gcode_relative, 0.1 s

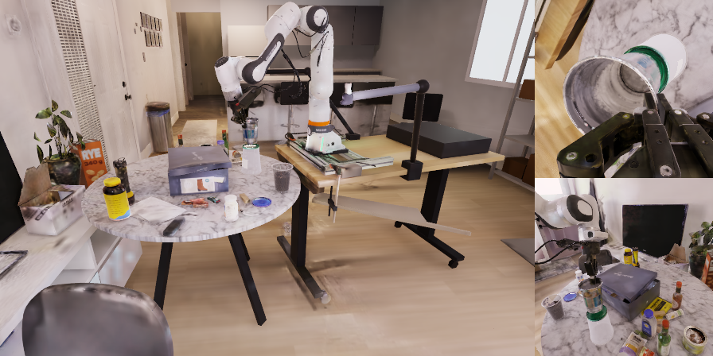R 411 -1 268, -34 -27 -90, 70 57 -43, 8. Camera 779 1530 635, -28 -88 -39, -95 30 0

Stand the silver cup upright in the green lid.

G91 G1 X0.0 Y0.0 Z0.0 A0.0 B0.0 C0.0 S7.7
